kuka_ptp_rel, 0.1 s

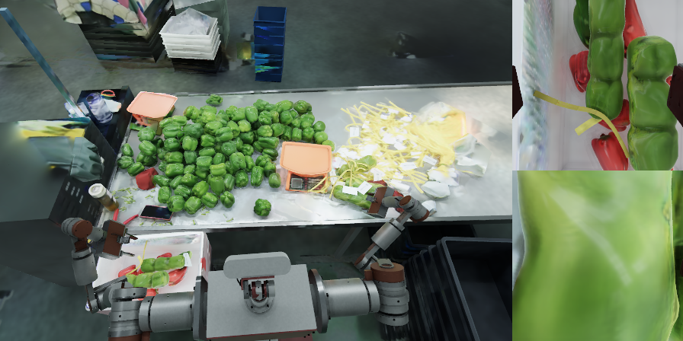R joints 123 -74 -45 -88 15 108 -104, 513 -613 59, 47 15 -87, 80 -48 35, 84. L joints -101 -54 67 -116 -75 129 68, 335 572 138, 1 -44 -90, -100 0 -1, 72. Camera -134 -2 1368, 57 -2 -82, -7 -100 -3

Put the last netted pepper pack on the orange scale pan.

R: PTP_REL {A1 -0.13, A2 -0.02, A3 0.05, A4 0.84, A5 -0.01, A6 -0.87, A7 -0.19}
L: GRIP(70.8)
